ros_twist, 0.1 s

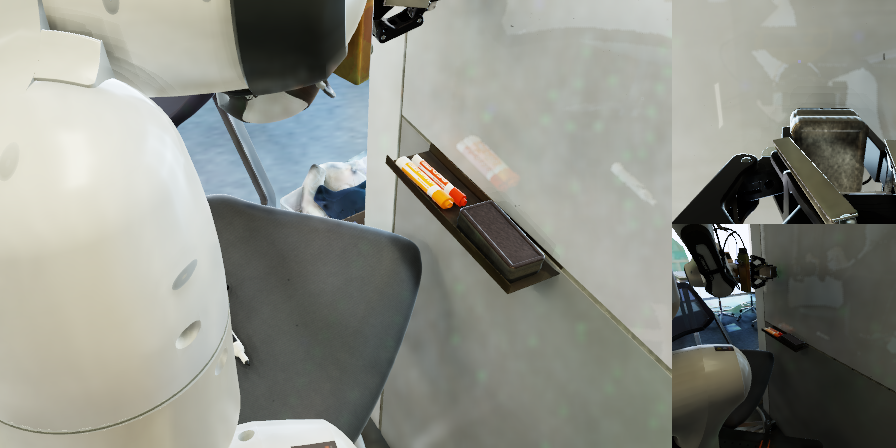R 660 4 437, 71 -70 0, 2 3 -100, 51. Camera -151 -167 765, 70 27 -66, 36 -93 0

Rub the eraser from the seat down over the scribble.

twist: {linear: {x: 0.018, y: -0.015, z: 0.006}, angular: {x: 0.00, y: 0.00, z: 0.00}}
gripper: {position: 0.011}
